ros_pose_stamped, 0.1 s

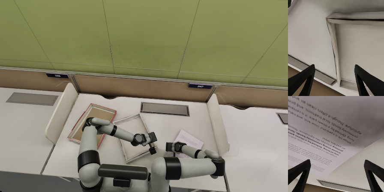R 322 -316 64, 31 -21 -93, 10 98 -19, 90. L 338 -107 150, 32 -19 -93, -37 88 -30, 66. Camera -113 -68 1244, 63 3 -78, 8 -100 2
right_pose: {position: {x: 0.3223, y: -0.3157, z: 0.0642}, orientation: {x: 0.035, y: 0.981, z: -0.103, w: 0.162}}
right_gripper: {position: 0.0896}
left_pose: {position: {x: 0.3385, y: -0.1072, z: 0.1495}, orientation: {x: -0.209, y: 0.960, z: -0.129, w: 0.136}}
left_gripper: {position: 0.0656}

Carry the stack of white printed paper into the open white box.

right_pose: {position: {x: 0.3137, y: -0.3426, z: 0.0910}, orientation: {x: 0.060, y: 0.979, z: -0.089, w: 0.174}}
right_gripper: {position: 0.0890}
left_pose: {position: {x: 0.3395, y: -0.1349, z: 0.1391}, orientation: {x: -0.150, y: 0.969, z: -0.129, w: 0.146}}
left_gripper: {position: 0.0667}
